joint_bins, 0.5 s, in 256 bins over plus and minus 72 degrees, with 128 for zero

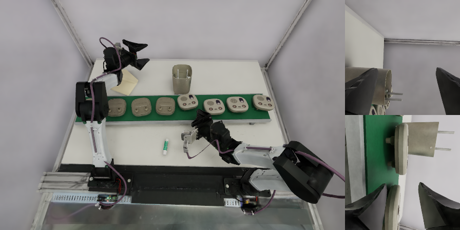R joints 46 77 18 42 8 -82, 296 -85 117, 76 58 -30, 29 11 95, 45. L joints 3 130 92 36 38 -90, 611 199 209, 80 -59 -6, 5 -3 100, 88. Camera -124 11 844, 50 3 -87, 5 -100 -1

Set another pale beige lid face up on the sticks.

128 131 129 130 128 128 129 129 134 137 127 131 125 255
